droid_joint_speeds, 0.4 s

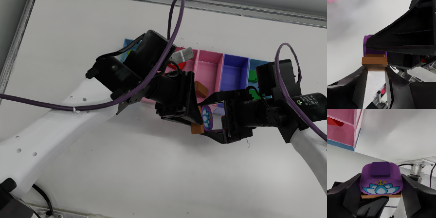R joints 20 106 82 -51 -31 93, 332 -58 154, 4 56 -82, -92 -29 -25, 63. L joints -30 112 93 -40 38 -43, 323 -29 175, 3 -74 -67, 2 -67 74, 31. Camera 187 21 746, 25 4 -97, 17 -99 0

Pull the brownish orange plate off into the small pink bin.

[0.00, 0.01, 0.01, -0.01, -0.01, -0.03, 0.76, 0.07, -0.22, -0.10, -0.17, 0.03, 0.09, 1.00]
